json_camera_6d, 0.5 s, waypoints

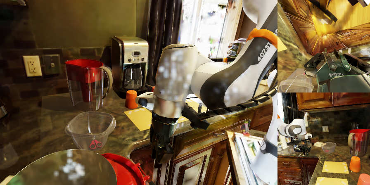R 55 208 492, -12 93 34, 19 35 -91, 32. Camera 416, 4 -93 -37
{"arm": {"position": [0.055, 0.208, 0.492], "rotation": [0.974, 0.040, 0.223, 0.195, 0.354, -0.915], "gripper": 0.032}}

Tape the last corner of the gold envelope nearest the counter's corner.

{"arm": {"position": [0.050, 0.264, 0.390], "rotation": [0.923, 0.031, 0.384, 0.347, 0.363, -0.865], "gripper": 0.031}}
